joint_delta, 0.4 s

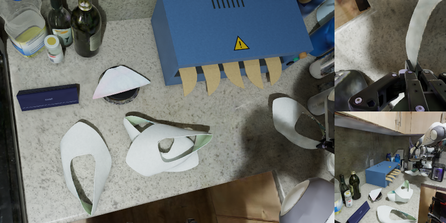R joints -28 42 -24 -89 10 121 55, 437 -502 109, -18 3 -98, 93 -31 -18, 6. Camera 301 203 953, 27 -23 -94, -6 -97 22

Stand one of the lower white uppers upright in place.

R517478480467568473688495
